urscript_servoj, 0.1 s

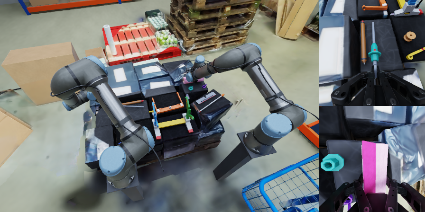R joints -74 -158 -73 -26 84 -73, 812 -326 49, 26 -2 -97, 97 -2 26, 69. L joints -61 -146 -91 -47 69 -235, 638 495 70, -3 -44 -90, -100 7 0, 9. Camera -264 245 1146, 59 -12 -79, -22 -98 -1
servoj([-1.2835, -2.7521, -1.2762, -0.4625, 1.4599, -1.2680]) # right
rq_move(54) # right
servoj([-1.0585, -2.5516, -1.5850, -0.8144, 1.2063, -4.0987]) # left
rq_move(228) # left

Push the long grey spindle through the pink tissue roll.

servoj([-1.2834, -2.7197, -1.2902, -0.4812, 1.4599, -1.2679]) # right
rq_move(255) # left
